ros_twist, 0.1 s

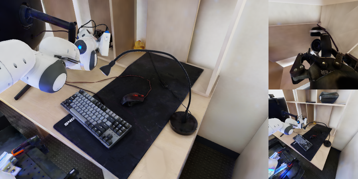R 872 370 93, 84 44 -33, -35 -3 -94, 88. Camera 88 -464 609, 62 44 -65, 58 -82 0

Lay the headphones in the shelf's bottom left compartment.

twist: {linear: {x: 0.000, y: 0.000, z: 0.000}, angular: {x: 0.00, y: 0.00, z: 0.00}}
gripper: {position: 0.088}
